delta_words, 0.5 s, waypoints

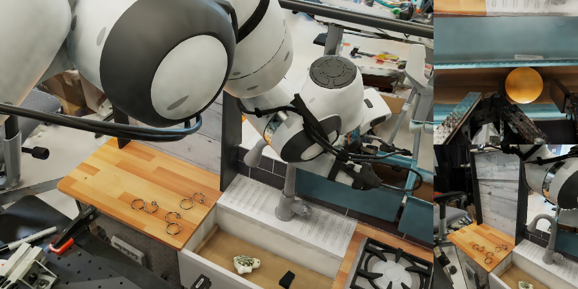R 280 610 660, 31 88 36, -86 9 51, 56. Camera 882, 0 65 76, 100 0 0

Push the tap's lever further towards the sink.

R left 30 up 67 near 35 tipaway 0 close 1
